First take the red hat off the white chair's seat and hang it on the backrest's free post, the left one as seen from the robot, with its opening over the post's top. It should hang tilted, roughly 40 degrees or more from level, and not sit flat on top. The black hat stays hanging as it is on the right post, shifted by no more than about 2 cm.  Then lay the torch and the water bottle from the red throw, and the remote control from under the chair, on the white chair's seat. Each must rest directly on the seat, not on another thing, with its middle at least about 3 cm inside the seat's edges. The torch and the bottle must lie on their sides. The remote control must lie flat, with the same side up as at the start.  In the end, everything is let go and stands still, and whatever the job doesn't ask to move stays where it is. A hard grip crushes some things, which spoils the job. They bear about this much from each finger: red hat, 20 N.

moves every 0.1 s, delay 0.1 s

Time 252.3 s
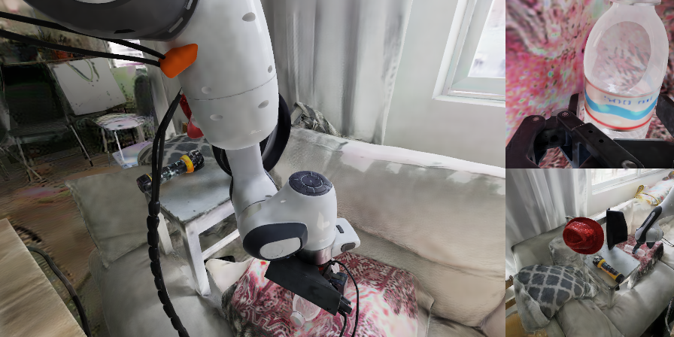C527 R528639352511598515418500558072e467483315

R498500500500500500460
R497491499501500500460
R495483498501500500460
R489471494501500500460
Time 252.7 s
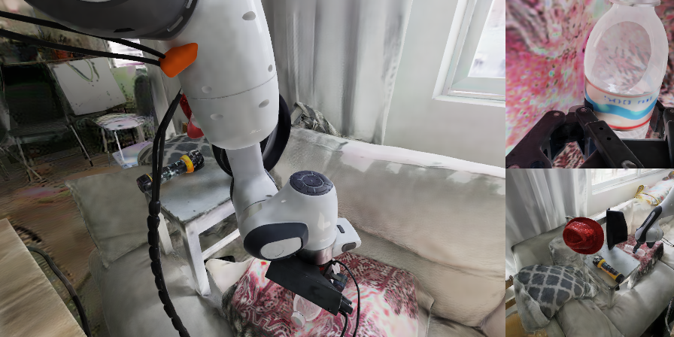C527 R528639351511598515418500558052e467483315

R484459492501500500460
R476445489501501499490
R469435488
R456426487501502499490
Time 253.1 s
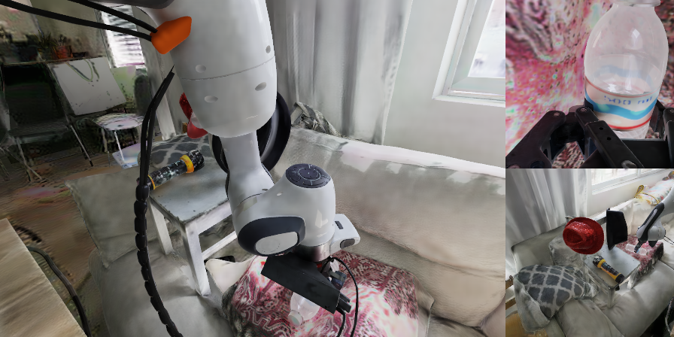C527 R525633349511598514419501558052e467476314

R446420486
R435416486502503499490
R428414486502503499490
R422415488502503498490
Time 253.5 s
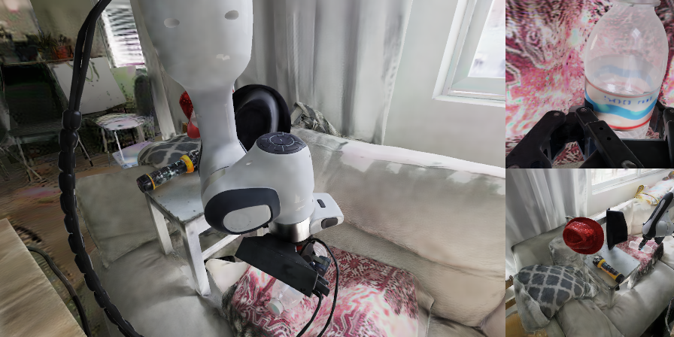C527 R514617345512598513420502560052e463458312

R419416490502503498490
R417420495502503498490
R417423500502502497490
R418430509502502497490
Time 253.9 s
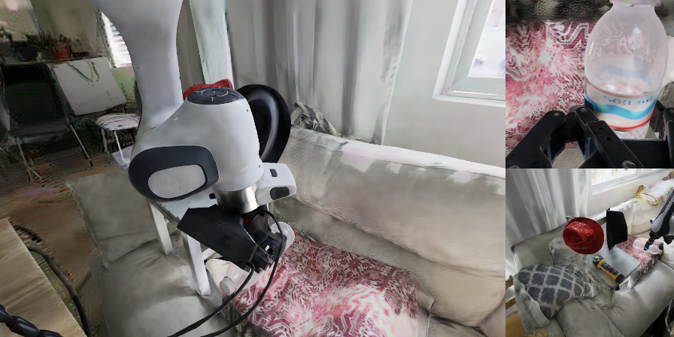C527 R492599344512598515422500562052e453438310

R419435516501501496490
R421444527501501496490
R424450535502500495490
R429458545502500495490
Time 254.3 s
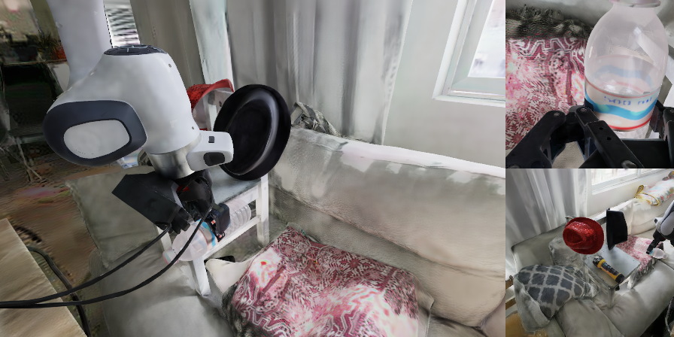C527 R468586350511598515423499563052e438425314

R434465551503500495490
R441472558503500495490
R446478564504501496490
R458484569504501496490
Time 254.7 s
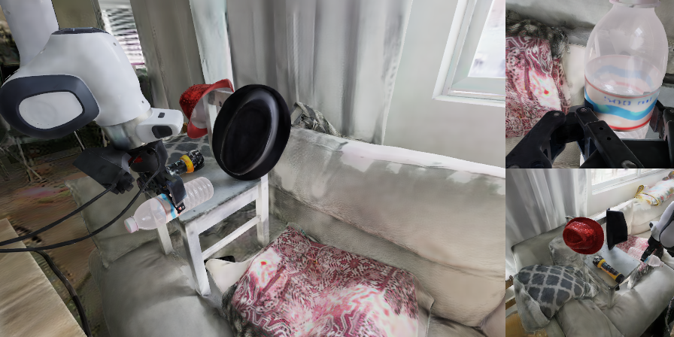C527 R444579368513598516423500564052e418420325

R468490573504502497490
R487496572504504497490
R501502569504506497490
R518507557503507497490
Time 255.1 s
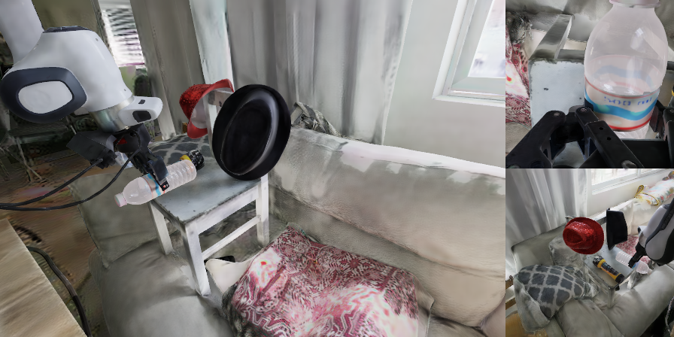C527 R434578388515597519425499566052e402422334

R529511547501507497490
R533511536501506497490
R532510529501504497490
R525508524501503498490
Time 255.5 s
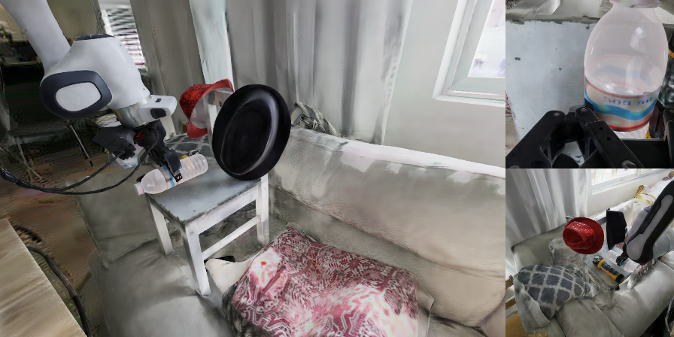C527 R440580399517597518428500570052e396427341

R519507520
R514504518
R510503517
R507503513
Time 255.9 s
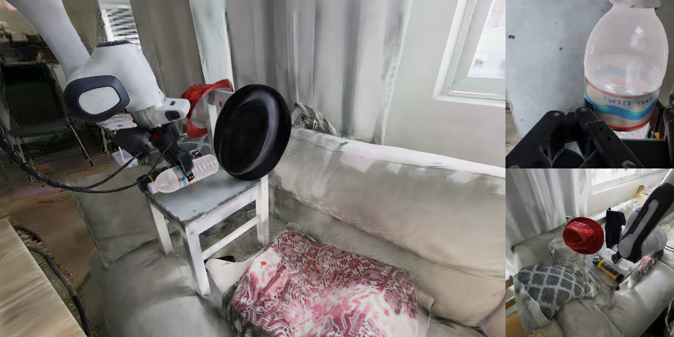C527 R446583404518597518430500572052e396431345

R505504510
R503505507
R503506506
R502506505
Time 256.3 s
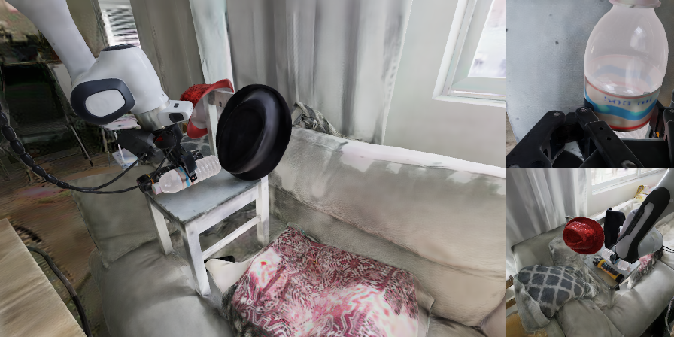C527 R447585405519597517430501572052e396433347

R502505506
R501503506
R502500506
R501499505502499499522
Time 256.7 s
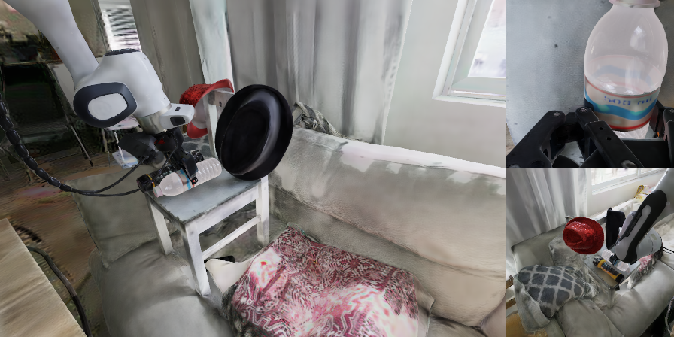C527 R447587405518597517430501572052e397434348

R501499505502499499522
R501499505502499499522
R501499505502499499515
R501500502501499499506
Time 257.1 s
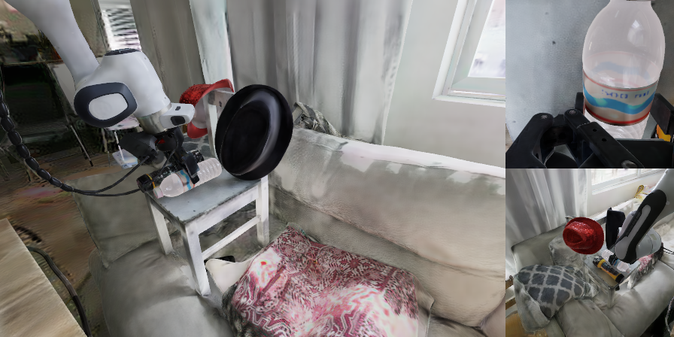C527 R447586406519597518431500572071e397434348

hold
R500502499
R499502498
R499502498
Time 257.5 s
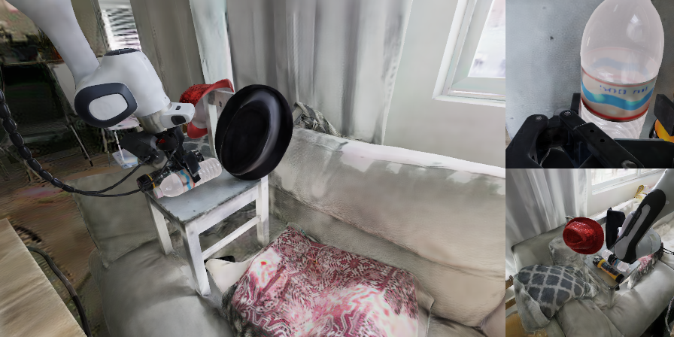C527 R447586407519596519430500571074e398435348

R500501498
hold
hold
hold
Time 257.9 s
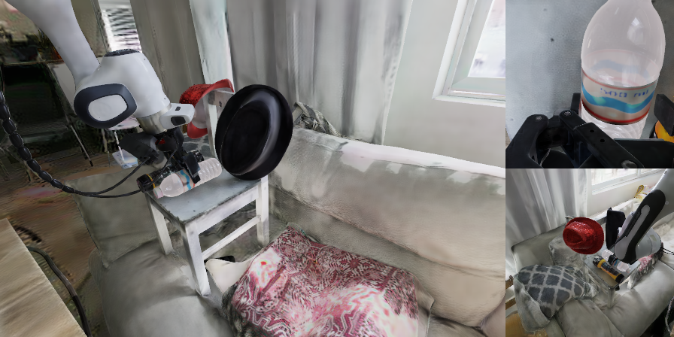C527 R447587406519596519430500571074e398435348

hold
R499490499
R498480498
R496465495499498501500
R490452490498496502500
R483453479498486500500
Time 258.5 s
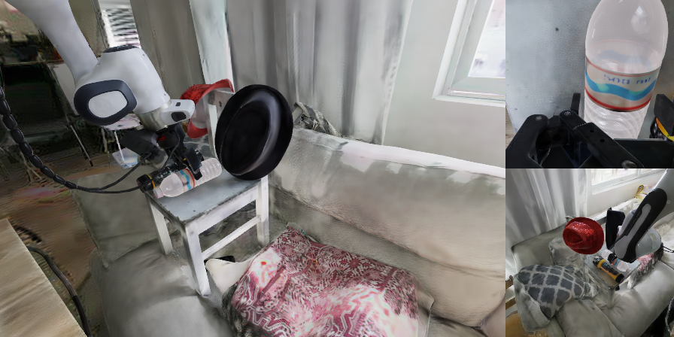C527 R449583407521596519429502570074e396433347

R477459469498477498500
R476477462499472497514
R482486466500474496514
R486493467502469494511
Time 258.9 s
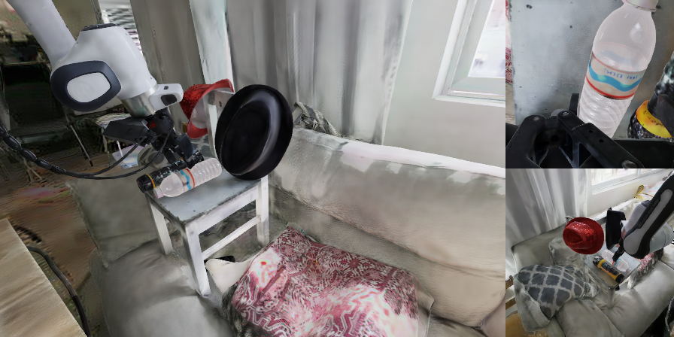C527 R444575402521595522416505555081e396425339

R488497467504463494500
R485501464505457494500e575496464
R482502460503453497500e568495459
R479503456500451499500e556495457
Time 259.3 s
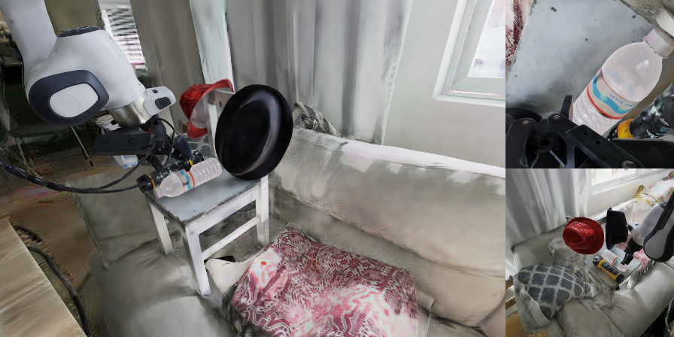C527 R442575394518593531403510523088e414423332

R477501455494453501500
R477497458490455502500
R477491461483457501500
R480484460477459499500
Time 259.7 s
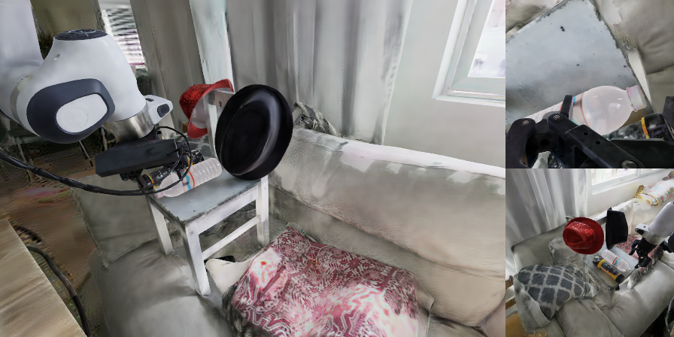C527 R436578381498595530405508470088e426421320

R483480460473461495500
R486477462472463492500
R490478466472464488500
R494481468472464485500
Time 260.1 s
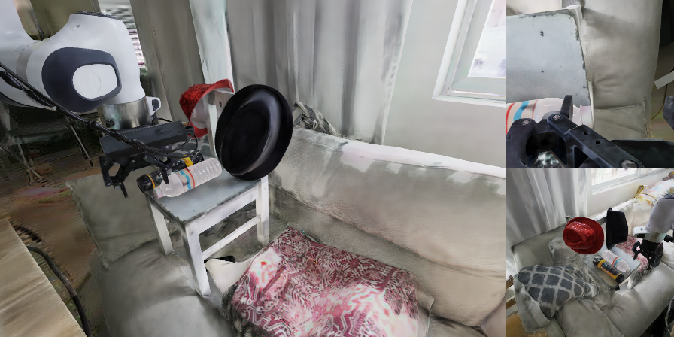C527 R430575371495600502425498434088e418414315

R497486471474464482500
R500490474477465480500
R502497478481465478500
R504503482484465477500
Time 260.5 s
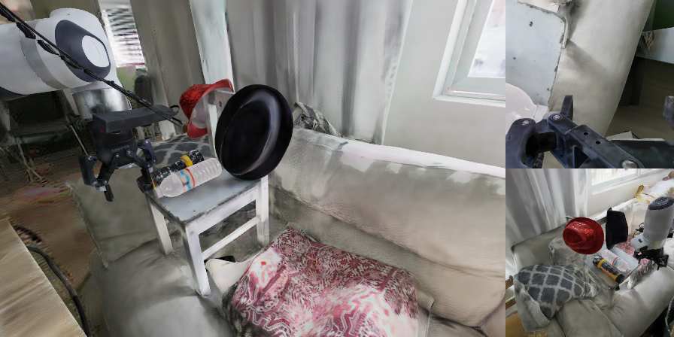C527 R426573364515597481456489411088e409412317

R504513489488464477500
R504523495492463478500
R504537502497461481500
R504548508501460484500
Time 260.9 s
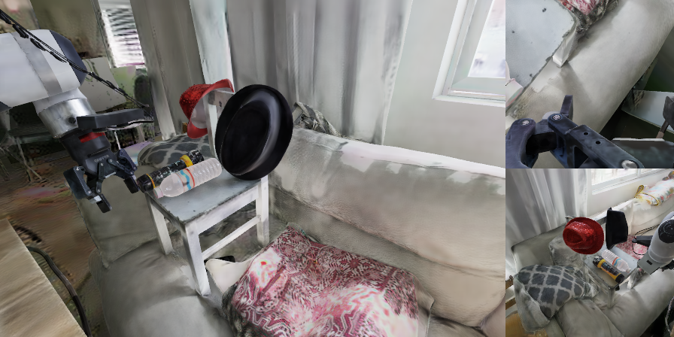C527 R424577361539590482489486402088e406414322

R504562516505460488500
R504573522508460491500
R504582529510463494500
R503588533511466497500
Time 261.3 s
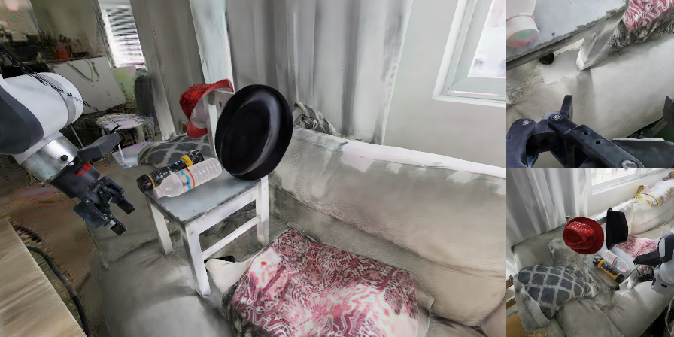C527 R423595364551585510536489407088e408429340

R503586535511474499500
R503582535510481500500
R505570533509489499500
R506560532509495498500
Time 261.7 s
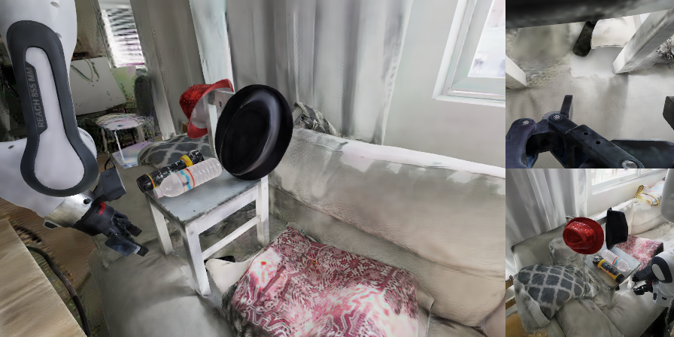C527 R422616371547584527556495417088e411447353

R507546528509501496500
R507535526509505495500
R504521520507504497500
R503511514506503498500
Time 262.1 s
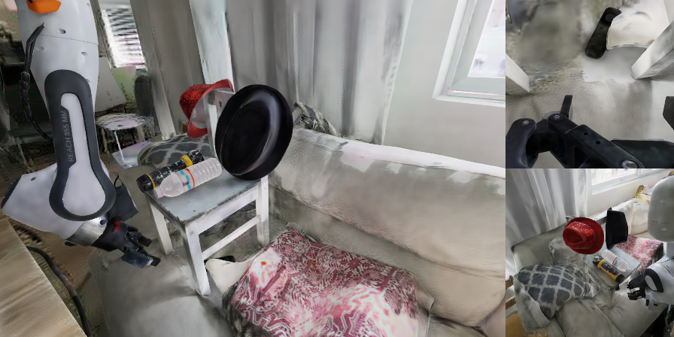C527 R423629377550581531556497417088e413462359

R503503510505502498500
R505499507504502498500
R505497506504502498500
R504497505504502499500
